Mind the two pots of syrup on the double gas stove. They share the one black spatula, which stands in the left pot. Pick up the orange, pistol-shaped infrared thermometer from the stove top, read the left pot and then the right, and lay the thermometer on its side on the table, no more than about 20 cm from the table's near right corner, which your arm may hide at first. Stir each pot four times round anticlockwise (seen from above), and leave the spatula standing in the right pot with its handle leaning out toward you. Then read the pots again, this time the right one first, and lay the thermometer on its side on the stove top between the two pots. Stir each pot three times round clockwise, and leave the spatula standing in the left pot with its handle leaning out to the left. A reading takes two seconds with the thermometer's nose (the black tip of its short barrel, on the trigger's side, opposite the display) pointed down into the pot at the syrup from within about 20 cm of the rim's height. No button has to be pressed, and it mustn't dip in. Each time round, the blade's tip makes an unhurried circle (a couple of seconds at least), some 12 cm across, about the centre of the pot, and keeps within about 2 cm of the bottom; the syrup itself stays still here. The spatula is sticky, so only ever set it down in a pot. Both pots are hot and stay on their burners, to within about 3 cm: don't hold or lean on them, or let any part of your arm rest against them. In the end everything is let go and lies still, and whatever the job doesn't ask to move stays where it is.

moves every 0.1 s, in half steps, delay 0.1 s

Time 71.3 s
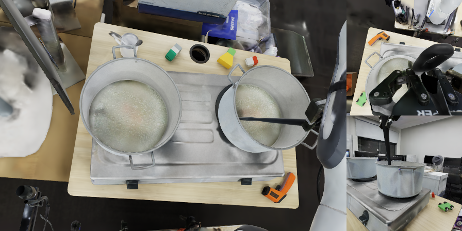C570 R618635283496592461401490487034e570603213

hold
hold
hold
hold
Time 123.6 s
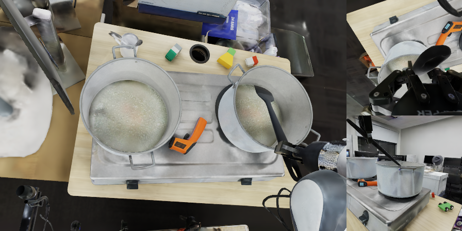C570 R609651271504598521405497533034e562598147

R478430572460518513490
R483438579460518513490
R484446583460518513490
R489460573466516513490
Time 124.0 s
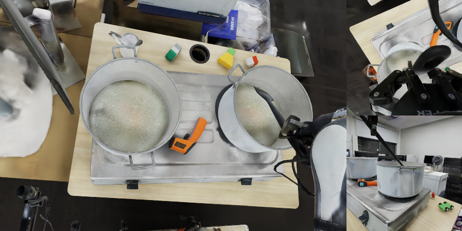C570 R606641279499600505409497541034e562593165

R494474562472512511490
R497484548478508508490
R494486536482506509490
R492486529484506508490
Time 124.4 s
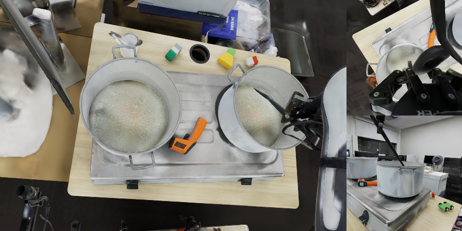C570 R606638286496600495412499547034e561593183

R491488527486504509490
R490490523486504509490
R490496519489502506490
R490498514491502505490
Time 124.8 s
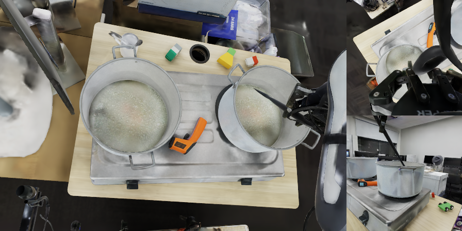C570 R606636289494599491413499549034e561594191

R489502511491500505490
R489502506492500507490
R489502506494500507490
R489502506494500507490
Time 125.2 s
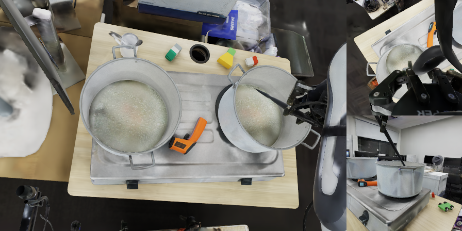C570 R606636290494599490413500550034e561594193

R491504505495500504490
R495504504
R497502503
hold
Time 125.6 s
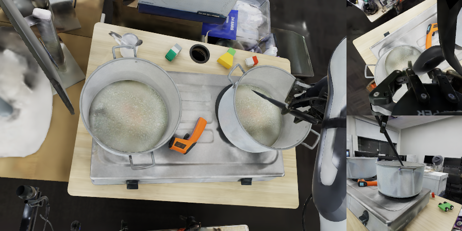C570 R605636291492599488414499550034e561595196

hold
R499498498
hold
hold
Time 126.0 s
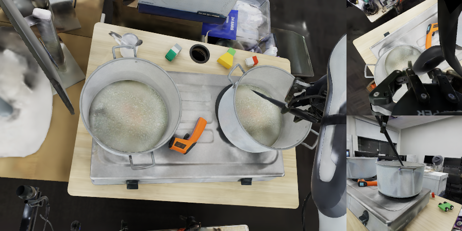C570 R605636291492599487414499550034e561595197

hold
hold
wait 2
R501496513493504505490
R502490529488508509490
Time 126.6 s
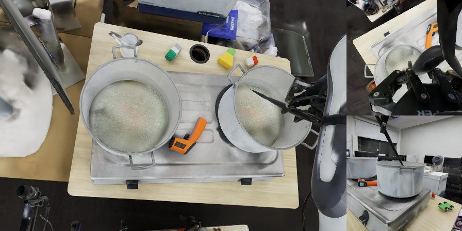C570 R605636291491599487413499550034e561595198

R522496536485510510490
R544506543483512506490
R566518528481510501490
R579524511481506496490
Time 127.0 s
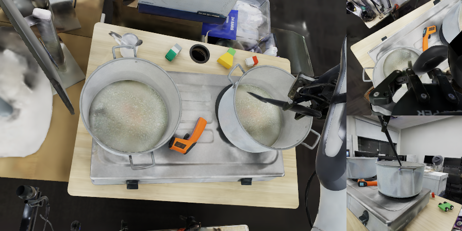C570 R606635293484597482416496554034e563599206

R572514486482504492490
R559502465482502492490
R535488446480502493490
R520480435478502493490
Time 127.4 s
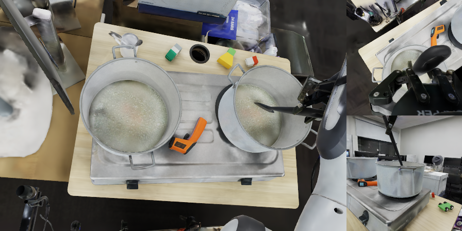C570 R615638290484595474417501556034e566603214

R496476433480502497490
R480476435479502501490
R461476446483502506490
R447478456486502509490
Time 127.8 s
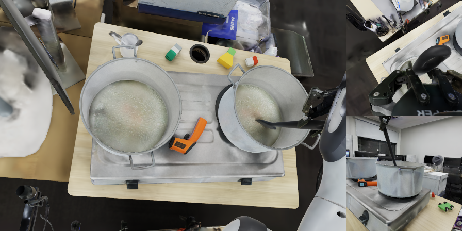C570 R614636281482592465417505556034e567603214

R436482477492502512490
R428486495497502514490
R428494519504504516490
R432500534508506514490
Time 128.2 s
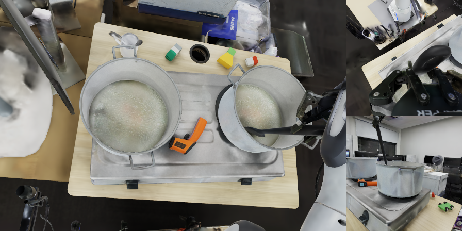C570 R606633278475589462416500555034e566602213

R448506550512506510490
R463510561515508505490
R488518571519508499490
R506524579519510493490
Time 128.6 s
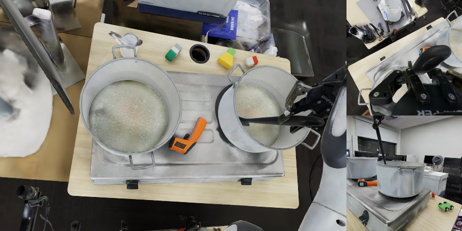C570 R598633284469589467417491555034e566602213

R530528574517510487490
R545528568515510484490
R562526551512508481490
R574520536507508478490
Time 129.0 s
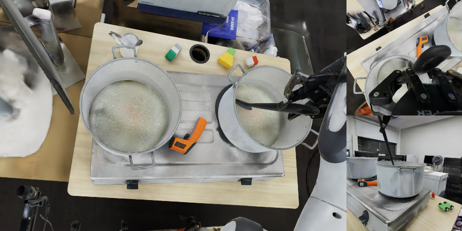C570 R601636293472593476417489555034e566603214

R581514510499506475490
R584508492495504474490
R575502472489502476490
R564498459485502478490
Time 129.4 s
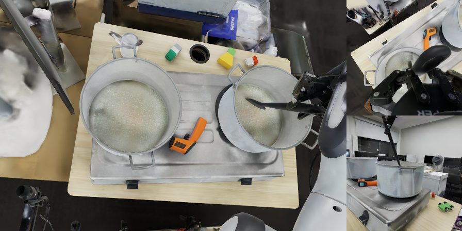C570 R610637293479595476418496557034e567604215

R540492448483502483490
R519488437479502491490
R490482433480502499490
R473478433480502503490
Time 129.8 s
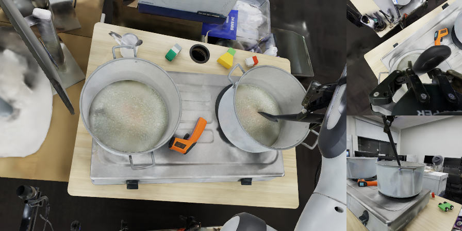C570 R616637286484594469419505558034e567603215

R454478445484502508490
R441480456487502511490
R432486479494502513490
R425492499499504515490
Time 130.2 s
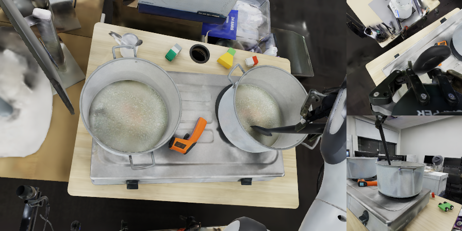C570 R610633279479590462418504557034e566602213

R429500521506506515490
R434504536510506515490
R450510549512506510490
R465516560515506507490
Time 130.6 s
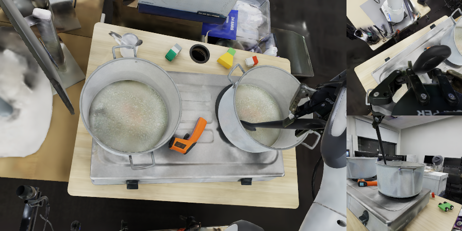C570 R600632282471589465418495557034e566602213

R493522571519508499490
R512526577519510493490
R535530570517510487490
R550530564513510484490
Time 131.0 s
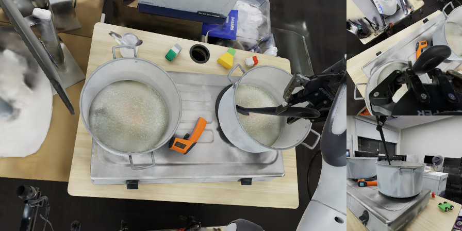C570 R598634290470591473418489556034e566602213

R564526546509508479490
R575522529506508476490
R581514504499506475490
R580508487495504474490
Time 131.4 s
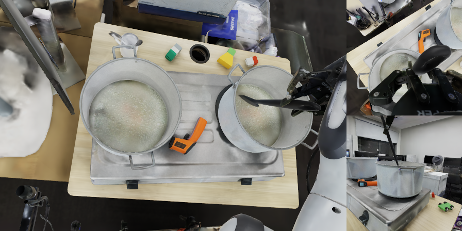C570 R606637295475594478419492559034e566603215

R568502466488502479490
R558496455484502480490
R535492444482502487490
R513486433478502493490
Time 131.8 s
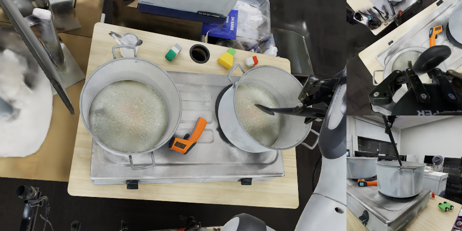C570 R614637290482595474420502560034e567603215

R488480434478502500490
R469476435481502505490
R451478450486502508490
R439480463489502511490
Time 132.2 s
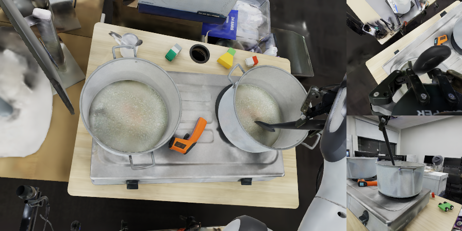C570 R612635281480591465420505560034e567603214

R430486486496502512490
R425492505500504517490
R431500526506506517490
R438506539509506514490
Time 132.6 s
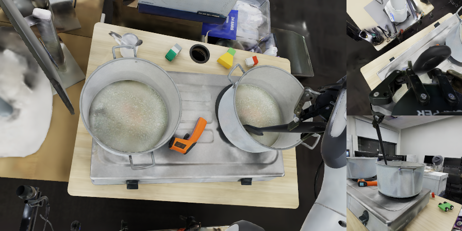C570 R604632280474589464419500559034e566602213

R456512553514508508490
R471516564517508504490
R498522574518508497490
R516526577519508493490
